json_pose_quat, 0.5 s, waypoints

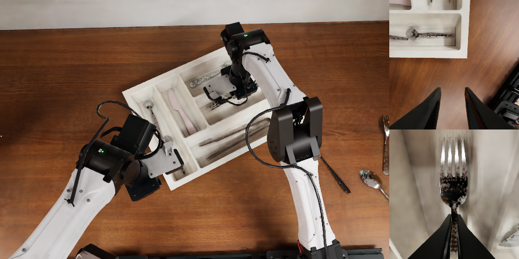R 481 -105 30, -1 1 -100, 90 43 -1, 8. L 203 135 137, 9 -18 -98, -90 -44 0, 35. Camera 27 35 894, 37 -2 -93, -3 -100 0
{"right": {"position": [0.481, -0.105, 0.030], "rotation": [0.008, -0.534, -0.845, 0.000], "gripper": 0.008}, "left": {"position": [0.203, 0.135, 0.137], "rotation": [0.052, 0.845, -0.526, 0.083], "gripper": 0.035}}

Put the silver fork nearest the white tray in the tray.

{"right": {"position": [0.481, -0.105, 0.026], "rotation": [0.007, -0.532, -0.847, -0.001], "gripper": 0.000}, "left": {"position": [0.203, 0.134, 0.137], "rotation": [0.052, 0.845, -0.526, 0.084], "gripper": 0.036}}
